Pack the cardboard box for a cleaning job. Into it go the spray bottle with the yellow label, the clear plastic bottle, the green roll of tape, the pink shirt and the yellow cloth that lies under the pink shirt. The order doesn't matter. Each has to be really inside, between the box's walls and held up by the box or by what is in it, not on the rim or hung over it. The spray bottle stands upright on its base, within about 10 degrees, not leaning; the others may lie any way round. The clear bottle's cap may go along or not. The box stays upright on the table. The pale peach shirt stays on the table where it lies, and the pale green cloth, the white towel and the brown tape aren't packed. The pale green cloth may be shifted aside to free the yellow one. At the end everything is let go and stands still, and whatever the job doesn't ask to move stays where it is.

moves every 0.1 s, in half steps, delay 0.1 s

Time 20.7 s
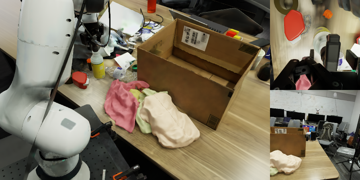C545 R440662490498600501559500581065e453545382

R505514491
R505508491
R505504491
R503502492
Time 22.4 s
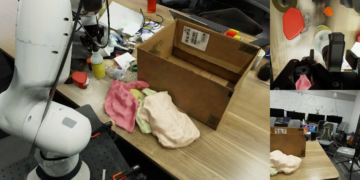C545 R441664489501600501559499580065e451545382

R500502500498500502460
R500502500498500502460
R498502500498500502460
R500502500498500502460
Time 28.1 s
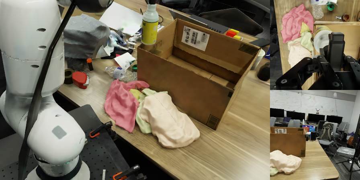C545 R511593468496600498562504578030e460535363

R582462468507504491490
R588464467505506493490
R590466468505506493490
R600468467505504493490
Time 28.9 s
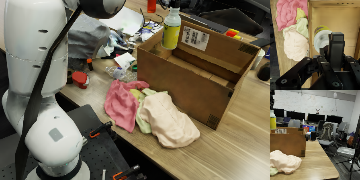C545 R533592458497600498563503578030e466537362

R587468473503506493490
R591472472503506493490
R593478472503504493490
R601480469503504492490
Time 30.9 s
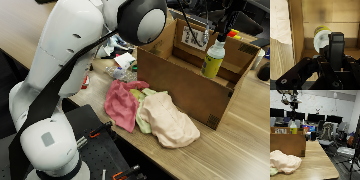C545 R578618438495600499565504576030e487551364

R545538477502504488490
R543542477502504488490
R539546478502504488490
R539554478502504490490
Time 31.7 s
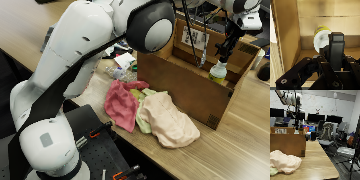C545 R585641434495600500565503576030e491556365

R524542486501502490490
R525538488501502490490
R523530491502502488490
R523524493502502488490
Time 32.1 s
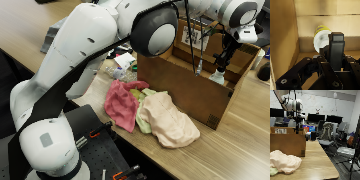C545 R585653433495600499565504575030e493559366

R521518491502502488490
R521510491500502488490
R521498491500502488490
R521492491500502488490
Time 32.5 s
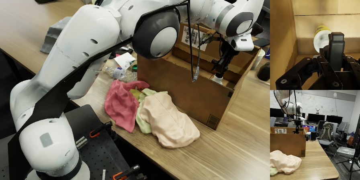C545 R585660433495600500566503575030e494561367

R521488491500502488490
R523488493500502488490
R523490493500502488490
R523496493500502488490
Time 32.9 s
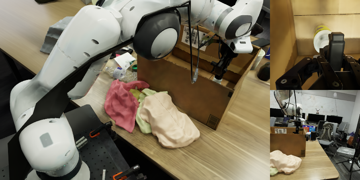C545 R585662433495600500566503575030e495561367

R523500493500502488490
R523500493500502488490
R521498493500502488490
R521498493500502488490
R521498493500502488490
R519500493501502490490
R516498496501502490490
R516498496501500490490
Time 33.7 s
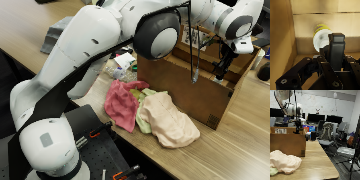C545 R586662433496600500566503575030e495561367

R514498496501500490490
R514498496501500492490
R514498496501500492540
R514498496501500492540
R514498496501500492540
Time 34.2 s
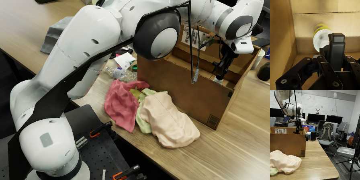C545 R587662433496600500566503575034e495561367

R512496496501500492537
R509492495499500494528
R503490495499500496518
R497490496500500498509
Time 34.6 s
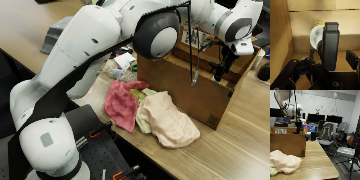C545 R589663433499600501566500575071e495561367

R495490497
R495492497
R495494497
R497498496
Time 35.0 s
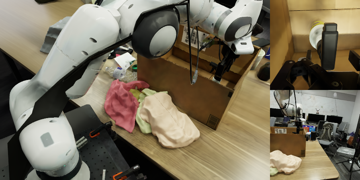C545 R589662433500600501566499575075e494560367

hold
hold
hold
R500468502
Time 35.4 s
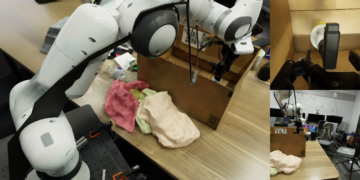C545 R588662432500600501566500575075e494560367

R502434502
R500390502498498498500
R498358500495496497500
R481348507493494497500
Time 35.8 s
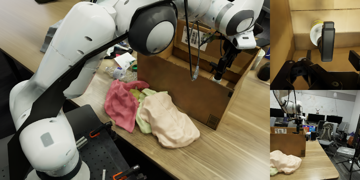C545 R588653432501600501566498575075e492557366

R466350513493492495500
R445396522491492495500
R429440529491492495500
R418478530489494496500
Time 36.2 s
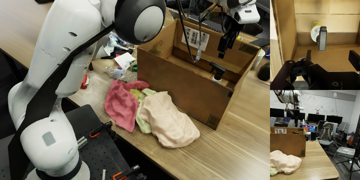C545 R583632436504600501563497578075e485549364

R436500516490498498500
R434504516491500495500
R434502520493500493500
R425500525495500493500
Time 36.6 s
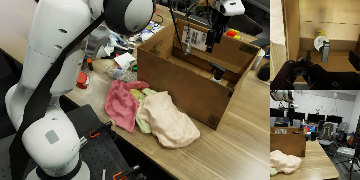C545 R572631441504600498559499581075e479545364

R440498521497500492500
R435496524497500492500
R433496526497500492500
R422496532495500491500
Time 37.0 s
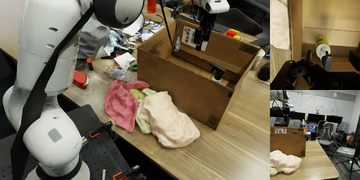C545 R561631445506600496558500582075e474542364

R439496527497500492500
R436496530497500492500
R434494530497500492500
R426496535497500490500
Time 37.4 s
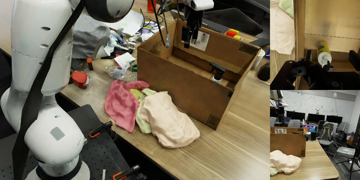C545 R550631449508600495556500583075e469539364

R444494531497500490500
R440494533497500490500
R436494534499500490500
R429494539499498490500
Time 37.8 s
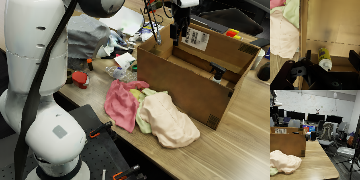C545 R540631454510599493554500584075e465537363

R444494533499500492500
R440492533499500492500
R439492535499500492500
R429492541497498490500
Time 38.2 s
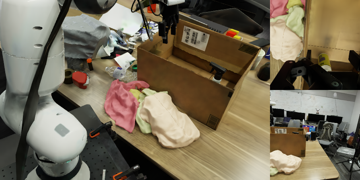C545 R529631458512599493552500585075e461536363

R444492534499500492500
R440492535499500492500
R439492535497500492500
R431492539497500490500
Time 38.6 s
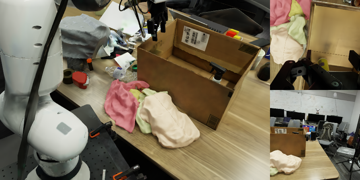C545 R519632463514599492550500586075e458535364

R446492532497500492500
R440492531497500492500
R438490531495500493500
R429490537495500491500
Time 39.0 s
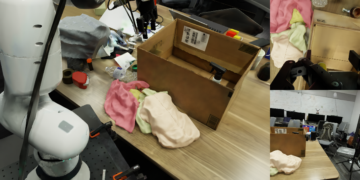C545 R508632468516598492548499588075e456535365

R444490531495500493500
R440492535497500492500
R441494539497500492500
R432496544495500491500
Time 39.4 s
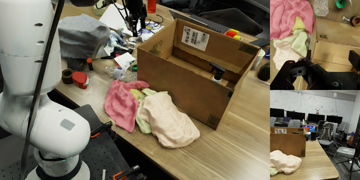C545 R497632472518598491546500589075e453535367

R447496538495502493500
R450514544497502492500
R454530547497502492500
R449546552497502492500
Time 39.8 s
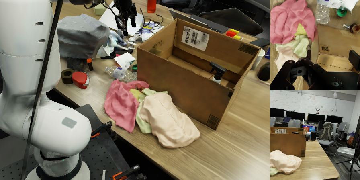C545 R487632475521597490544500590075e451535368

R465538548497502494500
R476552546
R490566544
R496582543504504497500
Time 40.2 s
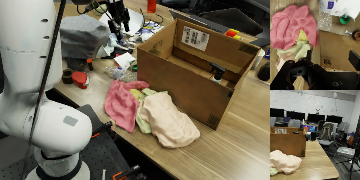C545 R480640477522597488543502590075e450537372

R500566538504504497500
R501574532504504497500
R504578528503504495500
R506586525503504495500
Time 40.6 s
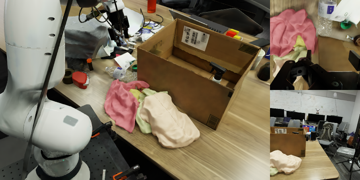C545 R479650479522597488543502590075e451541377

R505570523503504495500
R507568523503504495500
R507558523503504495500
R507554523503504495500
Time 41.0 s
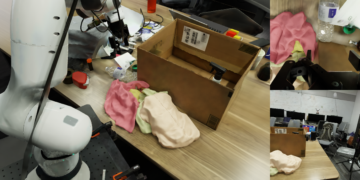C545 R479661479522597488543502590075e453544381

R507550523503504495500
R507542523503504495500
R507532523503504495500
R507526523503504495500
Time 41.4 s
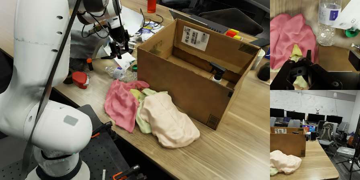C545 R479668479522597488543502590075e453546383

R507522523503504495500
R507522523503504495500
R507524523
R507526523
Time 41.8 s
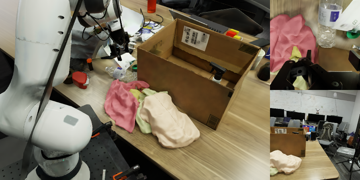C545 R479671479522597488543502590075e454547384

R507522523
R507516523
R507510523
R507506523
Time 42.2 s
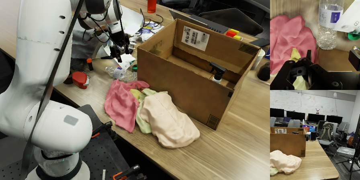C545 R479673480522597488544502590075e454548385

R505506521
R505504519
R504502514
R503502508
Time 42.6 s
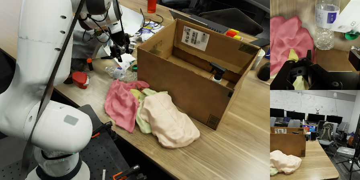C545 R479674482523597489545499589075e454549386

hold
hold
R499498496
R499498496
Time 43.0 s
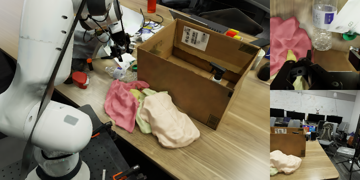C545 R480675483523597489545499589075e454550387

R499498496
R499498496
R499498496
R499498496
R499498496
R499498496
R499498496
R500496498
R500496498
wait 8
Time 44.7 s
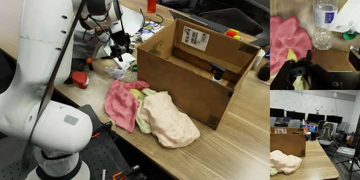C545 R480674483524597489545499589075e454550387

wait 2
R507530493500500502500
R514558488501500504500
R517560489
R523580491503500506500
R525592494505498507500
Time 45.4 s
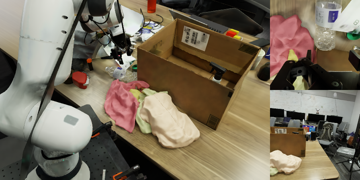C545 R481678480523596487546501589075e455551388

R526594496507498507500
R524596496505498505500
R520592499505498503500
R515578504
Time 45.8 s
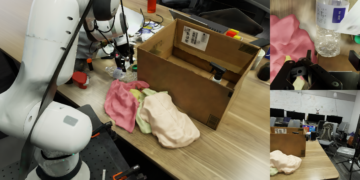C545 R484690478521597488546501589075e458556391

R511570506
R510558511
R510552513
R508544515
